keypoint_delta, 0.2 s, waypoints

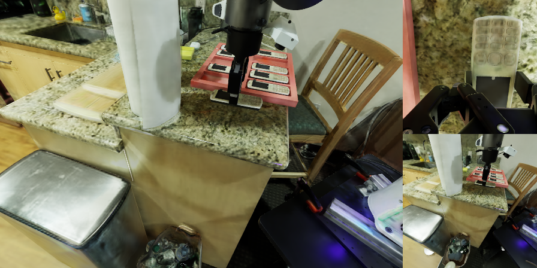R 104 267 458, 2 100 0, -29 1 -96, 55. Camera 335, 4 66 75, 100 -6 0

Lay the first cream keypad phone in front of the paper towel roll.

R519516436486501462508500540
